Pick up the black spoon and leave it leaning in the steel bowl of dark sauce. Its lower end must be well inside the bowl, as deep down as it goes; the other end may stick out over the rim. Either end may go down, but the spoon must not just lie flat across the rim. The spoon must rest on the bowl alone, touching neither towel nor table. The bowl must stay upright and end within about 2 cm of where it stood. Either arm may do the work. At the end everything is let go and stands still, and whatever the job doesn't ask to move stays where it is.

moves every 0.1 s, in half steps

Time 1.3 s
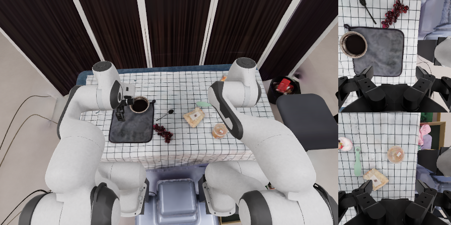C562 R569708367499600499504499400085e574624249 L444711362503600496506496400085e448623246

L518516511500494500495
L536530525500490500495
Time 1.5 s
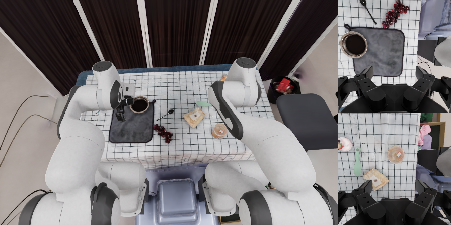C562 R569708367499600499504499400085e574624249 L444711362503600497507496400083e448623247

L554548536500484500488
L571566545498480500493
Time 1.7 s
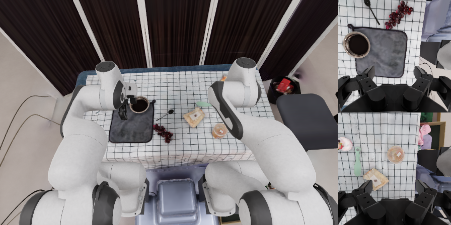C562 R569708367499600499504499400085e574624249 L447713365502600499511498401076e449622249

L579576547496478499493
L581582549496478499492
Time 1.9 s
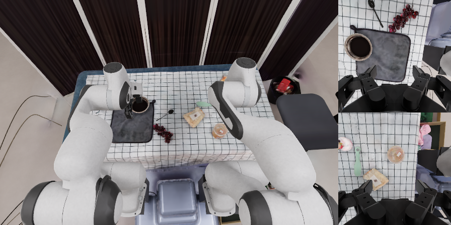C562 R569708367499600499504499400085e574624249 L452717368501600499516499401073e449621253

L579582549496476499493
L577578548496476497493
